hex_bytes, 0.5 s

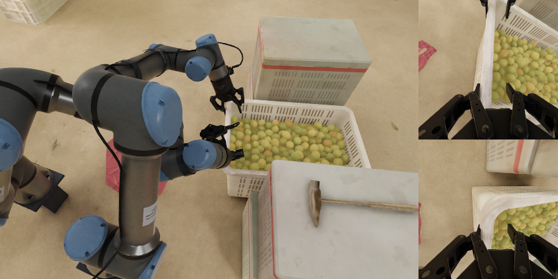R 102 791 692, 37 88 -30, 92 -39 -1, 56. L 78 785 471, 34 82 47, 92 -38 -1, 56. Camera 1073, 0 82 57, 100 0 0

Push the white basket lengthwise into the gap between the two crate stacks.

8037F68127D77E48025B37F07D781F7F48007FA5BB
